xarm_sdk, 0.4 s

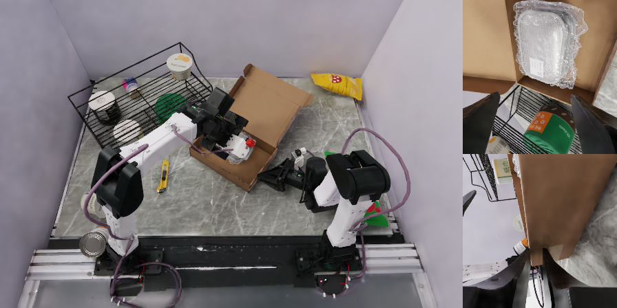R 272 -116 57, 52 81 -26, -14 -23 -96, 16. L 369 12 168, 27 -44 -85, -71 51 -49, 85. Camera -181 21 963, 51 -3 -86, -2 -100 2
right.set_servo_cartesian([271.7, -115.8, 56.6, -105.3, -0.4, -32.6])
right.set_gripper_position(160)
left.set_servo_cartesian([368.9, 11.8, 168.3, -150.2, -10.0, -131.5])
left.set_gripper_position(842)

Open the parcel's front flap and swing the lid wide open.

right.set_servo_cartesian([258.4, -125.1, 61.7, -107.7, 2.5, -31.8])
right.set_gripper_position(151)
left.set_servo_cartesian([377.6, 10.8, 153.5, -149.7, -10.1, -132.2])
left.set_gripper_position(848)
